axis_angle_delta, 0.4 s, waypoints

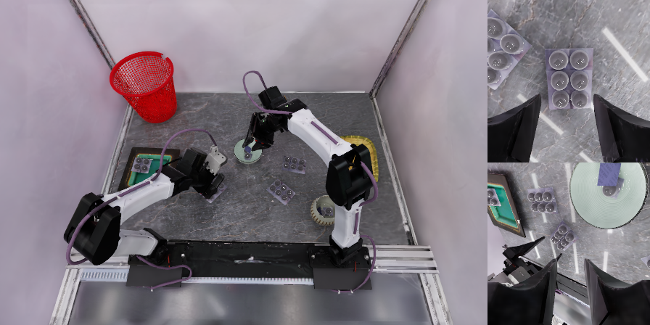R 349 -7 167, 22 51 -83, -7 -84 -54, 33. L 243 145 58, 42 -36 -83, -68 -74 -2, 62. Camera -170 -23 956, 49 4 -87, 2 -100 -4

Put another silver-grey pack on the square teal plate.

right position: 3.3 5.9 2.0; rotation: 0.85 0.31 -0.43 8.2; gripper: 3.3
left position: 0.0 -0.5 -0.2; rotation: -0.69 0.12 0.71 1.9; gripper: 6.2
